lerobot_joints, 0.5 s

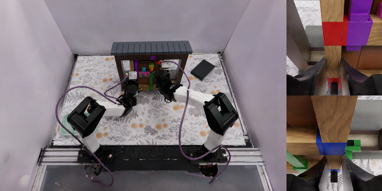R joints 40 101 67 0 33 21, 419 -67 136, 88 2 -47, 2 -100 0, 20. L joints -39 100 43 47 -39 -6, 413 104 134, 99 0 -14, 0 -100 1, 20. Camera -179 23 949, 51 2 -86, 0 -100 -2
{"right_j1.pos": 39.7, "right_j2.pos": 101.2, "right_j3.pos": 67.1, "right_j4.pos": 0.1, "right_j5.pos": 33.3, "right_j6.pos": 20.7, "right_grip.pos": 22, "left_j1.pos": -39.4, "left_j2.pos": 99.6, "left_j3.pos": 42.8, "left_j4.pos": 47.0, "left_j5.pos": -38.6, "left_j6.pos": -6.2, "left_grip.pos": 21}

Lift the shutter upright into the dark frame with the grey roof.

{"right_j1.pos": 39.4, "right_j2.pos": 101.7, "right_j3.pos": 65.0, "right_j4.pos": 6.9, "right_j5.pos": 34.0, "right_j6.pos": 18.5, "right_grip.pos": 0, "left_j1.pos": -38.6, "left_j2.pos": 102.8, "left_j3.pos": 42.9, "left_j4.pos": 53.6, "left_j5.pos": -37.5, "left_j6.pos": -3.8, "left_grip.pos": 0}
